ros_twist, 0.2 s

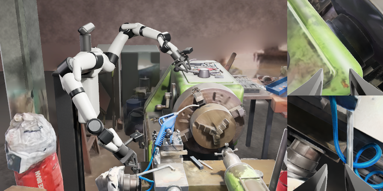R 321 -519 -159, 49 37 -79, 62 -78 1, 22. L 554 146 87, 65 -13 -75, -46 -85 -25, 32. Camera 494 -1751 610, -10 93 -34, 99 11 0

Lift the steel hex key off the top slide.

right_twist: {linear: {x: -0.003, y: -0.036, z: -0.008}, angular: {x: 0.10, y: -0.03, z: -0.09}}
right_gripper: {position: 0.023}
left_twist: {linear: {x: 0.000, y: 0.000, z: 0.000}, angular: {x: 0.00, y: 0.00, z: 0.00}}
left_gripper: {position: 0.034}
